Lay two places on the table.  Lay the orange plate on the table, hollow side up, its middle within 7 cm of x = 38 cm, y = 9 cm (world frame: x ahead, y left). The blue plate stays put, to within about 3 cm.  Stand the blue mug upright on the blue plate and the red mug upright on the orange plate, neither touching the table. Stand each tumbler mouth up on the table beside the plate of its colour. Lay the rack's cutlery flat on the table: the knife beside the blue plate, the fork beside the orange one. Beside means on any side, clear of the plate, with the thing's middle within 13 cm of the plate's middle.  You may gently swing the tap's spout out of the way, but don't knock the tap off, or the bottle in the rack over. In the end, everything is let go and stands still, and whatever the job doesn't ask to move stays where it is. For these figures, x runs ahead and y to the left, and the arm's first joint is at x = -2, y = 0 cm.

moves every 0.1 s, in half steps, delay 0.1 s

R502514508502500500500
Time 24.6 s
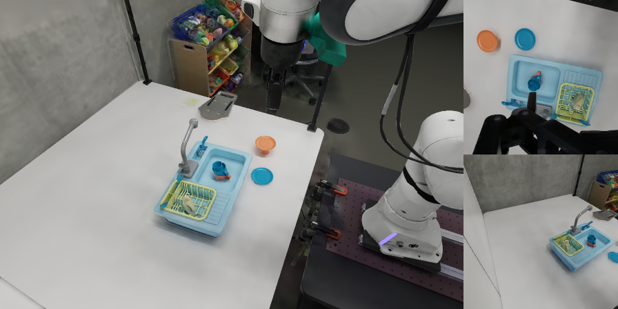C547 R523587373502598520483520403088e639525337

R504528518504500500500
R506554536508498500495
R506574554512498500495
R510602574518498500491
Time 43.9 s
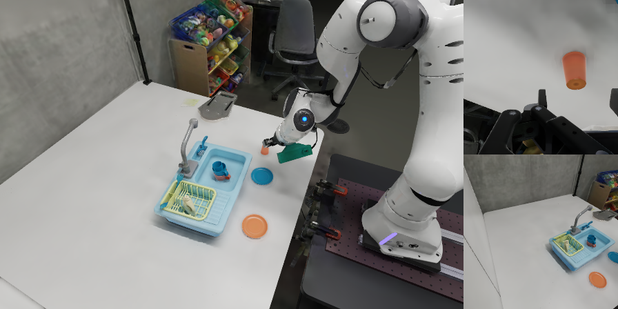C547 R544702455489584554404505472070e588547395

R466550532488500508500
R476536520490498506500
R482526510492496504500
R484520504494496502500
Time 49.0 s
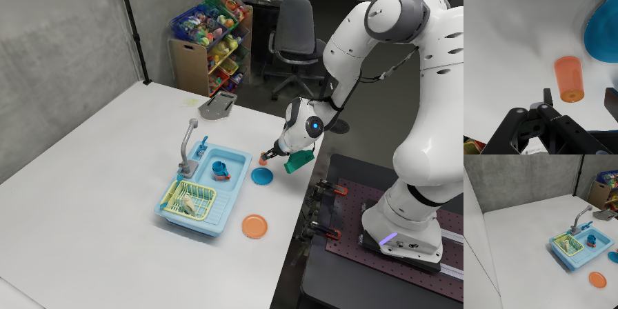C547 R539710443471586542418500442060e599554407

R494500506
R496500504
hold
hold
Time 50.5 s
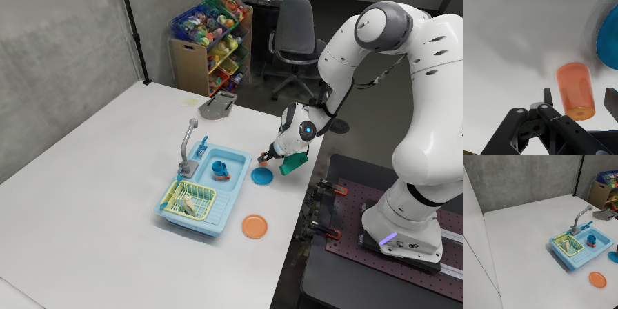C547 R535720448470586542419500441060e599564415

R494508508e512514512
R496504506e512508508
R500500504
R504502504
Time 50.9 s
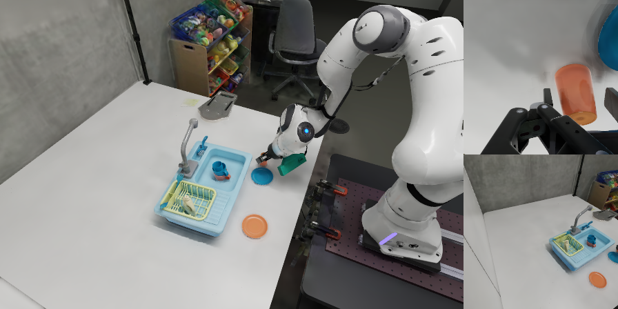C547 R534721448469586541419499441060e600566416

R504500504
R502500502500504498460
R500500500500504498460
R500500498500502500460
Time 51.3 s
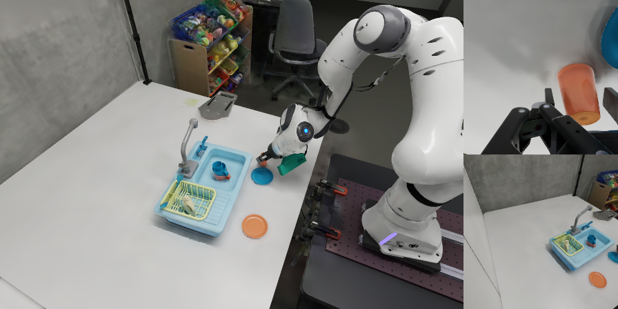C547 R534721449470586542418500442048e601566417

R500500498500500500460e508502504
R502502498500500500462
R504502498500500500465
R504502498500500500465
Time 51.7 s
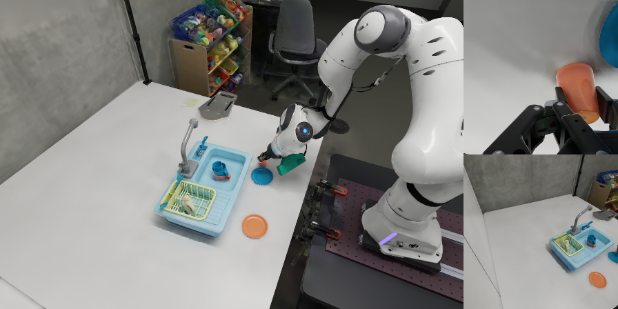C547 R534721449470586542418500442036e601567417

R504502498500500500465
R504484498
R504468498
R504436492500498498490
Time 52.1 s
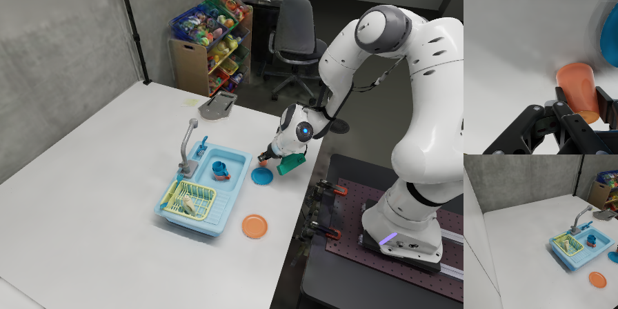C547 R534721449470586542418500443036e602565416

R504406488502496498490
R508386462508484492490e510394430
R512378438514474488490e506380412
R522386396524460478490
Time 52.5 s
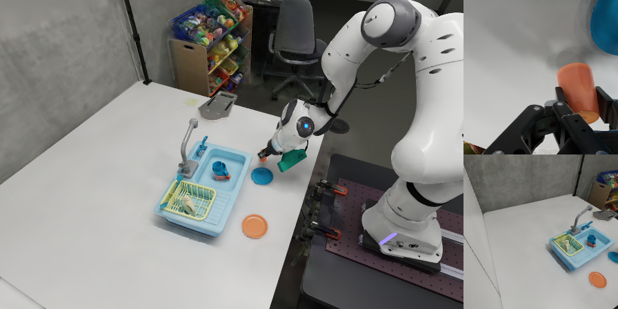C547 R533711446470585543422503438036e602558411

R528396366532448472490
R528406346542440466490
R522410336548436462490
R516412334552432458490
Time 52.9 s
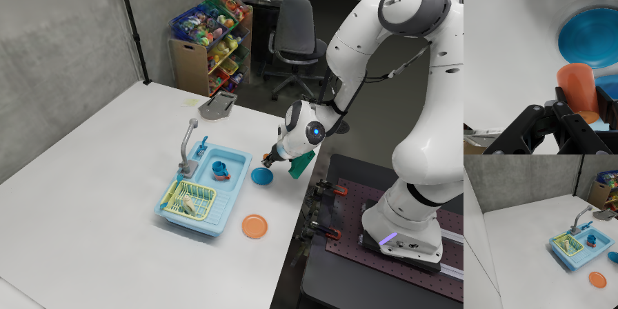C547 R535701424470584546445524420036e598545397

R510414336554430458490
R502422340554428456490
R496428344556426454490
R486440346556426452490
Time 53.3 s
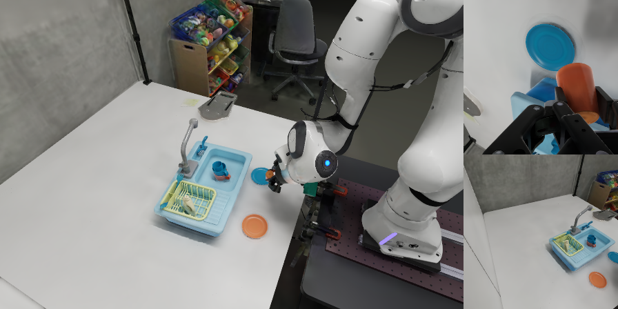C547 R535694397471579554486552416036e591535378

R476450346556426450490
R464462346554428448490
R456474344554428446490
R450490342552430442490
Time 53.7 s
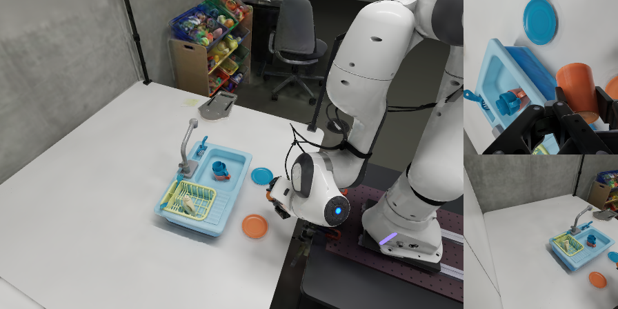C547 R532688373470571564533571438036e583534363

R442506338548434440490
R438526334546438436490
R438540332546442434490
R440556330546446432490e360626426
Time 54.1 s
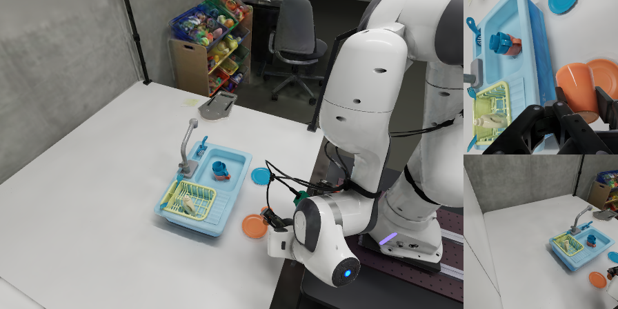C547 R525687349467562571572565477036e571541353

R442566330546450430490e370638404
R442578334546454432490
R442586340546456434490
R446594356542462440490
